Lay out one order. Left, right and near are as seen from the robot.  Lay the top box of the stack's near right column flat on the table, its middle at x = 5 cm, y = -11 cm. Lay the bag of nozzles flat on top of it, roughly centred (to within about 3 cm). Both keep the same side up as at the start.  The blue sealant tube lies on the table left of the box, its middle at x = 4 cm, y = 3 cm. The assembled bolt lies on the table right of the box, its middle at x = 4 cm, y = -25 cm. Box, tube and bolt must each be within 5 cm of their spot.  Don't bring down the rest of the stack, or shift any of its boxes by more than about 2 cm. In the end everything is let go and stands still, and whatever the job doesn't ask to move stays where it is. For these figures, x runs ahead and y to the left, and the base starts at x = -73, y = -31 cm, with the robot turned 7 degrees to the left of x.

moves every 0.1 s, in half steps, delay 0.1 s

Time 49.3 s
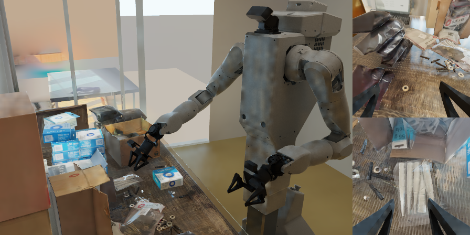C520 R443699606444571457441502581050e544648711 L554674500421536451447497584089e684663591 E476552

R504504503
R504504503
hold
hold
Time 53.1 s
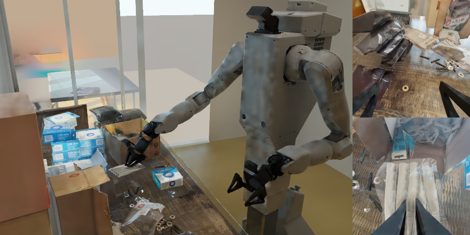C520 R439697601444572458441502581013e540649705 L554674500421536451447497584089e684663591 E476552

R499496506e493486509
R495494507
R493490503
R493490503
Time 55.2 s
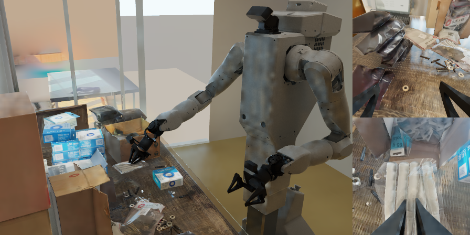C520 R445693604440571463447500585014e545649709 L554674500421536451447497584089e684663591 E476552

R657500492497520495500e607530513
R655504494497526495500
R648506497499532496500
R620522495499526496500
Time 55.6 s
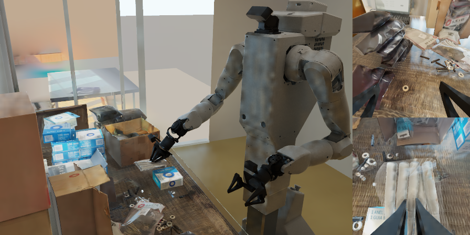C520 R472692605434571474463500593014e564655711 L554674500421536451447497584089e684663591 E476552

R590534492497518495500e632540446
R545544499498510498500e605532448
R515544504500508500500e585524450
R519546495499502494500e561516459
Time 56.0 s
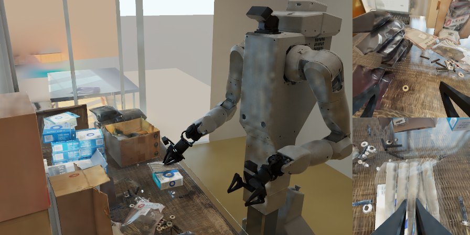C520 R485698605431569481474500597014e584662704 L554674500421536451447497584089e684663591 E476552

R515534496
R504512501500502498526
R498500500500500500526e511500492
R498496498500500502517
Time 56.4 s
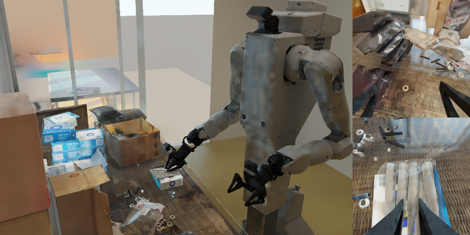C520 R487704605433572481474501597029e590664700 L554674500421536451447497584089e684663591 E476552

hold
R505500497
R503500496
R503498496
hold
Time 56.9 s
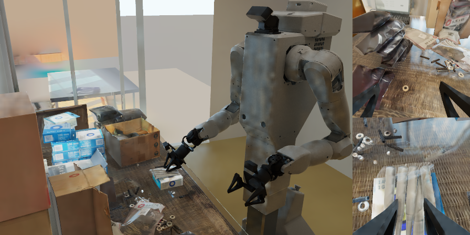C520 R486703605432571481474501597038e591664699 L554674500421536451447497584089e684663591 E476552

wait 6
R500496500
R500496500
hold
hold
R500496500
hold
R500480500498498502500
R500464500
R484428500495490509512e505492509
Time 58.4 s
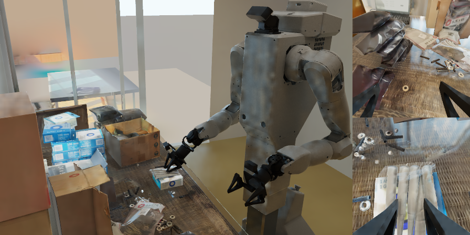C520 R487702604432571480474502596038e591664700 L554674500421536451447497584089e684663591 E476552

R464402500491482517512e488486522
R417434501491474519513
R381480498493464517508
R345504508497462518509e350454555
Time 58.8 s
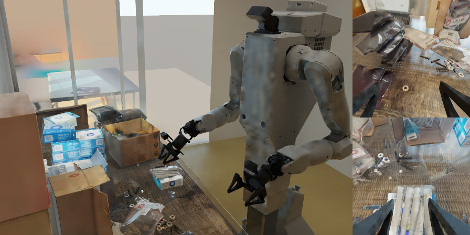C520 R480690602431563465459506591053e585661704 L554674500421536451447497584089e684663591 E476552

R326498509497462522506e341446544
R319494508497460522509e342444528
R325496507497460522507e352446511
R375492509498474514500e401460501
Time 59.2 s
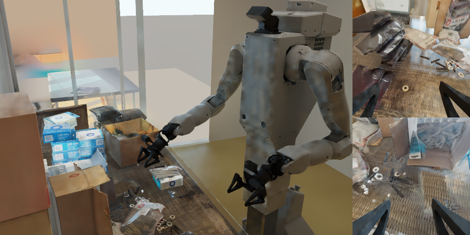C520 R453693601437554445437505577063e561655710 L554674500421536451447497584089e684663591 E476552

R399500498500480510505e417472485
R429504485499482508500
R435518476499480504500
R434508482499482506500
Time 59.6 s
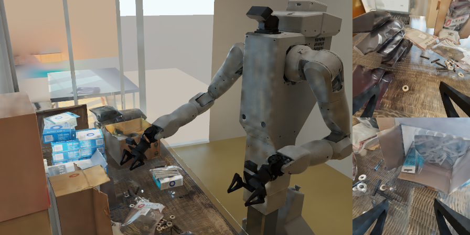C520 R437696598444550434425502566069e545650707 L554674500421536451447497584089e684663591 E476552

R436520470502482502500
R452512472502488502500
R456518461500486500500
R472518457498486500500
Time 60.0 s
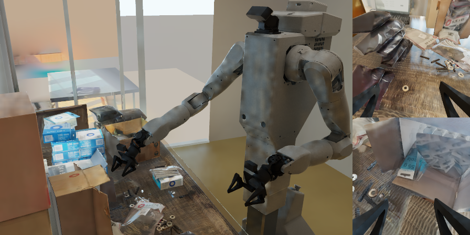C520 R426702592453550427416500554069e535649698 L554674500421536451447497584089e684663591 E476552

R477524466500490498500
R477510468500492500500
R480500483
R487488492
